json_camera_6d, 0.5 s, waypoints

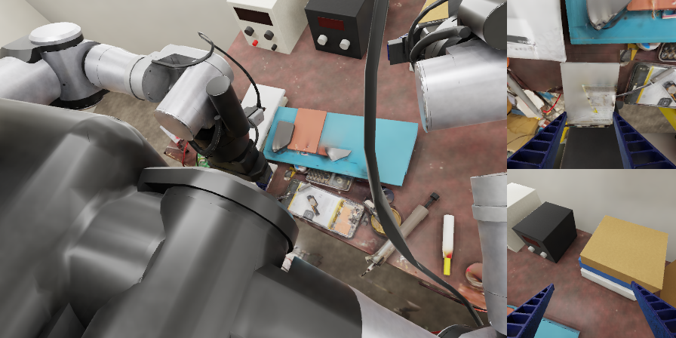R 291 -211 538, 26 -54 80, 93 -8 -35, 103. L -5 35 742, 30 47 83, 87 22 -44, 62. Camera 705, -34 -38 -86
{"right": {"position": [0.291, -0.211, 0.538], "rotation": [-0.260, -0.835, -0.485, 0.931, -0.084, -0.355], "gripper": 0.103}, "left": {"position": [-0.005, 0.035, 0.742], "rotation": [0.394, -0.851, 0.347, 0.870, 0.224, -0.439], "gripper": 0.062}}

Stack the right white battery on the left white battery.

{"right": {"position": [0.291, -0.211, 0.538], "rotation": [-0.260, -0.835, -0.485, 0.931, -0.084, -0.355], "gripper": 0.103}, "left": {"position": [-0.060, -0.015, 0.728], "rotation": [0.453, -0.870, 0.195, 0.822, 0.322, -0.469], "gripper": 0.049}}
